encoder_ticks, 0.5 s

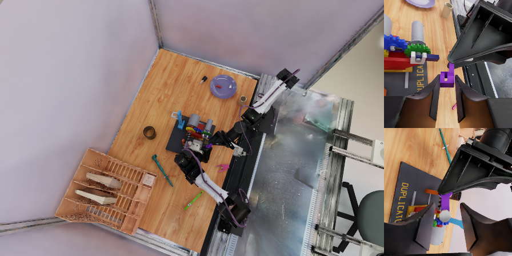R joints 65 64 34 5 6 -73, 204 -6 169, 48 76 -43, 43 22 88, 47. L joints -26 91 53 -10 73 21, 223 23 156, -23 -95 -22, -90 13 42, 22. Camera 214 303 1349, 10 -28 -95, -94 -34 0
2782,2776,2432,2105,2115,1218,47,1755,3084,2657,1936,2877,2290,22

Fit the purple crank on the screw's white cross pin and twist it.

2782,2776,2432,2102,2112,1218,0,1756,3084,2656,1939,2879,2290,0
